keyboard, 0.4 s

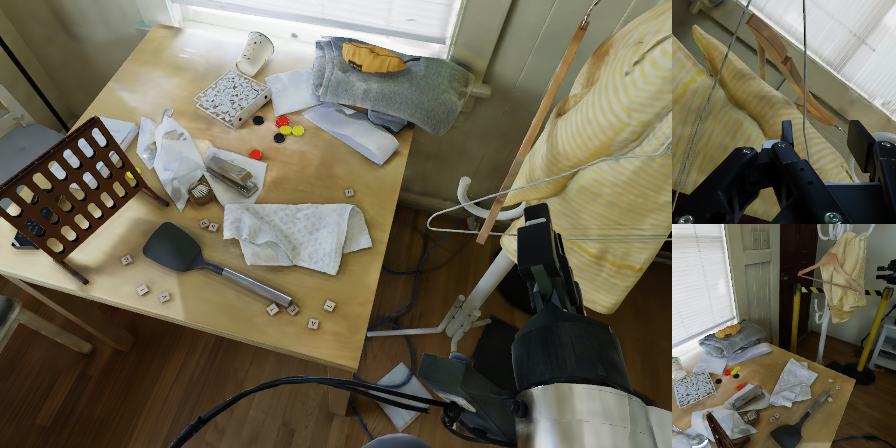R 208 364 215, 17 15 97, -55 -80 23, 45. Camera 868, 1 85 52, 100 -1 0

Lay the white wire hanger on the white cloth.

> d8 f7 w41 x10
